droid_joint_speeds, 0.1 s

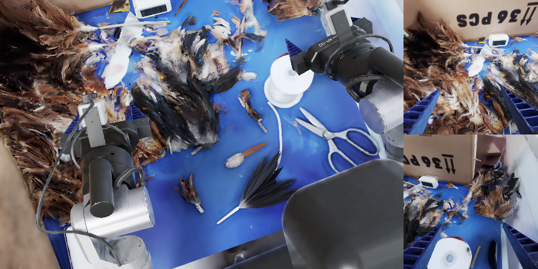R joints -11 -8 -8 -139 -14 88 -93, 441 -228 208, 81 10 -57, 14 -99 2, 103. L joints -8 9 7 -137 14 83 93, 439 217 192, 80 -12 -59, -16 -99 -2, 103. Camera 145 128 1163, 18 -7 -98, -37 -93 0

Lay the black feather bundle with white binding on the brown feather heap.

[0.00, 0.00, 0.00, 0.00, 0.00, 0.00, 0.00, 0.00, 0.15, 0.06, -0.05, -0.23, 0.31, 0.32, 0.09, 0.30]
